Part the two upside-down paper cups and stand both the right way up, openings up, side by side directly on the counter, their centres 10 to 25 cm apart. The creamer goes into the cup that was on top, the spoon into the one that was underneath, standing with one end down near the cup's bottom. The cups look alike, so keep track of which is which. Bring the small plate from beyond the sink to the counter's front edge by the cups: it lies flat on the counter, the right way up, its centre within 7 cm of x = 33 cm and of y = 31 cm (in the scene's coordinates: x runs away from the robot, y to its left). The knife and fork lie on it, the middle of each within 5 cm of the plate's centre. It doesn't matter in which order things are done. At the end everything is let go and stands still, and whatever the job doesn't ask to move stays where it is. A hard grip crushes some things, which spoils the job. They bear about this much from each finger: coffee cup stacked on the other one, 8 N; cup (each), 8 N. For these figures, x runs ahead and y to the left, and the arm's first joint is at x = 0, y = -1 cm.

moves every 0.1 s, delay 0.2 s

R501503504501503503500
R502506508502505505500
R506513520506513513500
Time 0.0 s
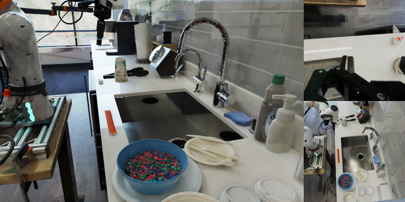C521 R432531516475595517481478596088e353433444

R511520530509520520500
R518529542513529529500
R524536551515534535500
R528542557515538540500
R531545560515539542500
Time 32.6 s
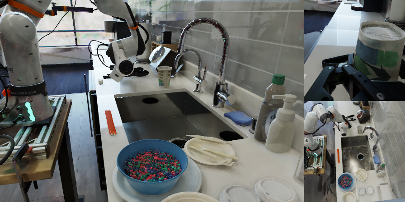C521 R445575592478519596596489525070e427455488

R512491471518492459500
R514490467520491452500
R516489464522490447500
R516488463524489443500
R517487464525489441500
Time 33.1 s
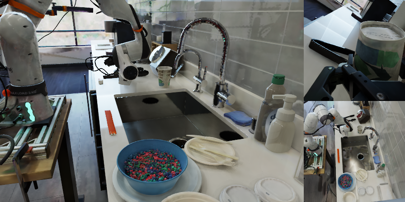C521 R452571582475508597568430523070e431457485

R518488466525489440500
R519492467526492439500
R520496468527494439500
R520502468529497440500
R520507468531499441500
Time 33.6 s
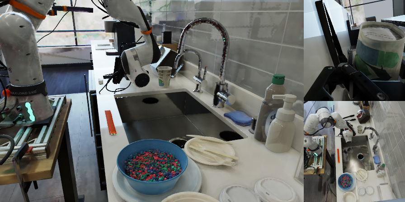C521 R459567570468499595503400500070e436460480

R520510468533500441500
R521513467534501441500
R521513468533501442500
R521513469533501443500
R520512473530501448500
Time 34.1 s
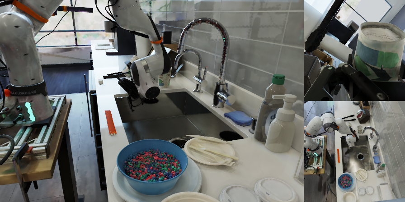C521 R466569558464486592434434464070e445470476

R519511477527500453500
R520518492520499464500
R521524505515498473500
R515527512509498484500
R509527513506497491500
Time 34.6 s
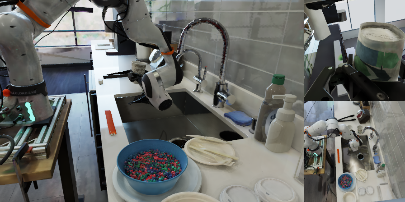C521 R474574550458480588411491455070e452482472

R503524509503497495500
R500520506502497497500
R499512503501497498500e504515498
R498506502501497498500e502509498
R499502501501498498500
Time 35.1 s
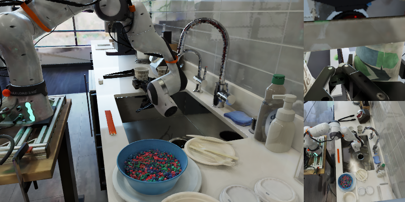C521 R477582553456479587411498455070e455492473

hold
R500501500500499498518
R499501500499498498518
R499501500499499499515
R499501501499499499507
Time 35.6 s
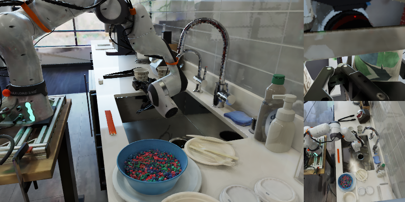C521 R477582554455478586412500453082e455494472

hold
hold
hold
hold
hold
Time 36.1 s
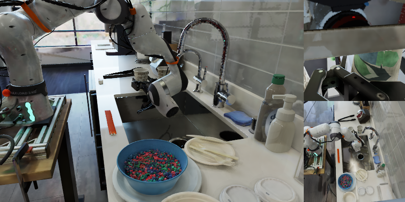C521 R477582554454479586412500453088e455494472

hold
hold
R502500496
R504499492
R511497480
R517496469
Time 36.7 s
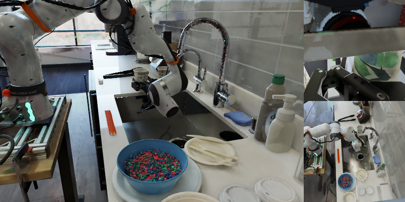C521 R477583553454479586412500453088e456494471

R521494460
R522491456e506504473
R518491463e505504475
R513491472502499503500
R507491485502499504500
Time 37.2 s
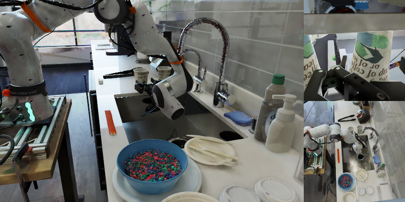C521 R483583542454482587411502454088e456494466

R502493495502498504500
R498494500502498504500
R498494501502498503500
R498495500502498503500
R499496499502498503500
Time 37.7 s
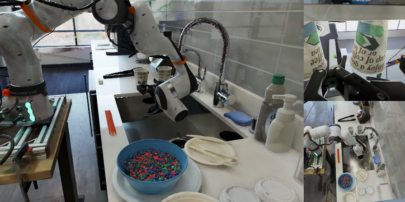C521 R485582538454482587411502454088e457494462

R499497498502499503500
R500498499
hold
hold
R502499499
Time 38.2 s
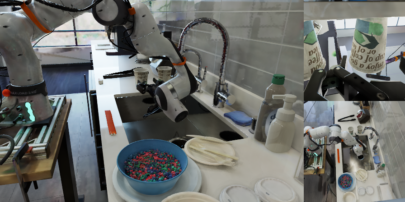C521 R485581538454479586412500453088e457495462

R502499499
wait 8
R497494499497500498500
R494489497493500497500
R485474493484500492500
R476461490475500487500
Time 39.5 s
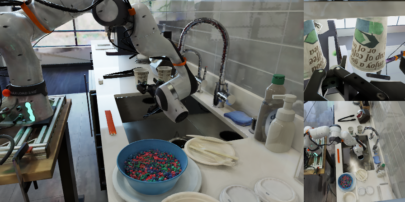C521 R485580537454479586412500453088e456490463

R467447488467500482500
R459437486462499480500e412358505
R448437488459499477464e389360501
R442439491458499475464
R434456503458499473467
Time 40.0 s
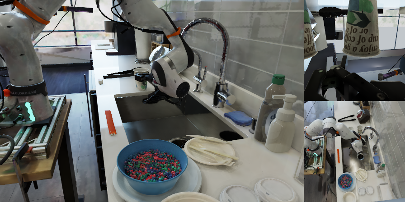C521 R480567534452515586412498452086e440464465

R429471514459498472476
R425493525463497473486
R424513530466496475494
R428526531468496477500
R436532530469495478500
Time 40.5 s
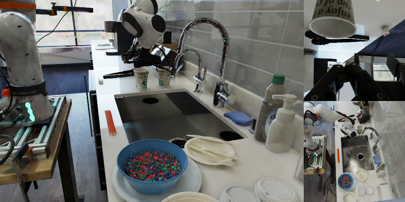C521 R455559545463568563414500449052e405435467

R443531530470495478500
R448528533471495477500
R452524534473495477500
R469515526482497482500
R473515528485497484500
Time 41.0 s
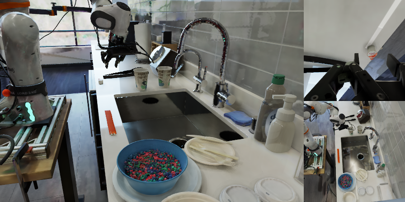C521 R433570557477593530418497443052e393432471

R486512520490498488500
R482515527488497487500
R474516537486496486500
R473514538488496487500
R475512535490497491500
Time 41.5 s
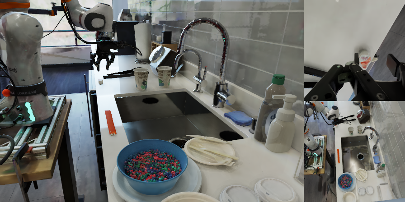C521 R422576563492599509419498441052e392434478

R488506524495498494500
R501501515498498496500
R506498510500498497500
R506496507500498498500
R503495507500498498500
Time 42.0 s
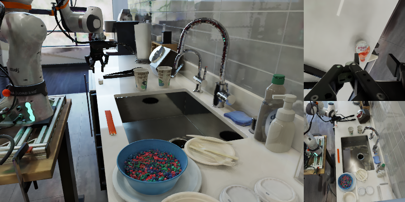C521 R416580570498600500419498441052e394437485

R501495508500497498500
R499496507501497498500
R498498505
R498500502
hold
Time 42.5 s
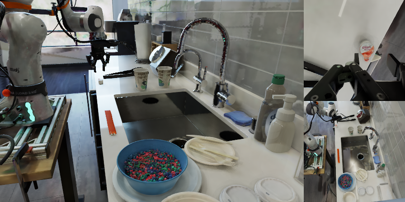C521 R416579571500600500421500439052e394437485

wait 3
R501504500
R502507500
R503516500
R503523502
R503529503
